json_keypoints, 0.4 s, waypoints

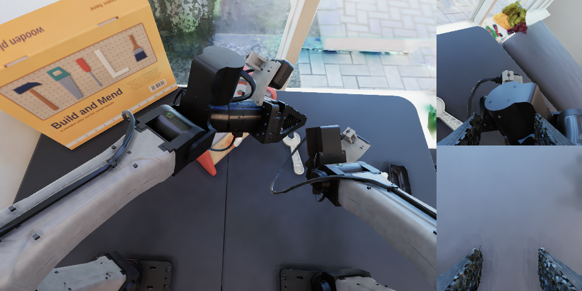R 299 -288 40, 40 -54 -74, -69 -71 14, 44. L 313 -115 254, 22 -91 -36, -69 -40 60, 42. Camera 97 5 614, 39 5 -92, 5 -100 -3
{"right": {"points": [250.8, -223.7, 128.7, 320.9, -265.5, 35.1, 276.4, -311.0, 44.1]}, "left": {"points": [286.3, -5.8, 296.7, 291.6, -127.3, 272.5, 334.5, -102.2, 235.4]}}

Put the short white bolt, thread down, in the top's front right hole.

{"right": {"points": [269.7, -242.8, 136.9, 327.5, -321.6, 59.9, 266.2, -343.8, 64.4]}, "left": {"points": [312.1, -26.8, 311.9, 313.0, -150.3, 322.1, 341.3, -139.2, 268.7]}}
